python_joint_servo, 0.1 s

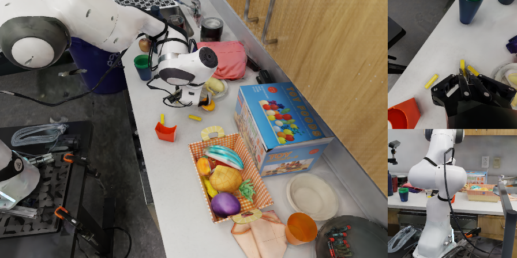R joints 13 42 7 -97 28 124 51, 557 305 29, -31 39 -87, 77 63 1, 12. Camera 539 -469 800, 8 62 -78, 99 -12 0
arm.servo_j([0.234, 0.728, 0.121, -1.688, 0.483, 2.168, 0.895])
arm.gripper.move(0.012)

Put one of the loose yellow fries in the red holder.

arm.servo_j([0.256, 0.569, 0.096, -1.793, 0.384, 2.159, 0.891])
arm.gripper.move(0.000)
